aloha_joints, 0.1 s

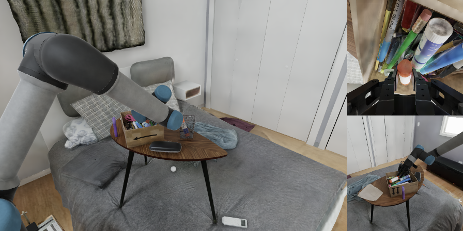R joints -197 -51 92 -147 -48 103, 764 84 98, 39 59 -71, -89 44 -12, 24. Camera -75 -454 586, 82 37 -44, 40 -92 -1
[-3.434, -0.896, 1.612, -2.569, -0.834, 1.796, 0.28]

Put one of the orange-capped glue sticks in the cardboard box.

[-3.434, -0.896, 1.611, -2.568, -0.834, 1.796, 0.04]
